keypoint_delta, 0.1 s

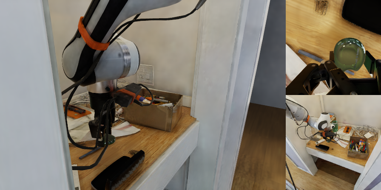R -123 341 540, -1 100 -1, -24 -1 -97, 52. Camera 413, 0 33 94, 100 0 0

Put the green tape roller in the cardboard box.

R520476543494499462513501540
